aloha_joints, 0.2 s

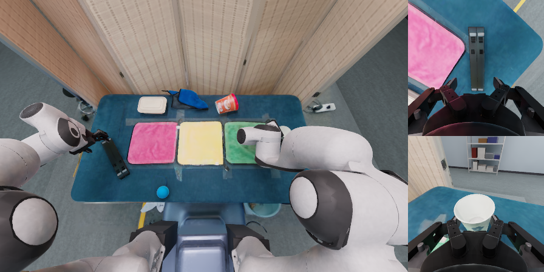R joints -17 29 13 -124 -98 122 101, 581 -443 94, 28 -82 -50, -95 -33 0, 64. L joints 5 10 27 -129 -7 138 133, 454 533 156, 0 0 -100, -63 78 0, 85. Camera 210 -29 875, 41 3 -91, 4 -100 -1
[0.088, 0.177, 0.471, -2.254, -0.122, 2.407, 2.319, 1.00, -0.299, 0.499, 0.235, -2.156, -1.705, 2.133, 1.756, 0.75]

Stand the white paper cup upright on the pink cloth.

[0.088, 0.177, 0.471, -2.254, -0.122, 2.407, 2.319, 1.00, -0.282, 0.485, 0.257, -2.181, -1.707, 2.130, 1.765, 0.75]
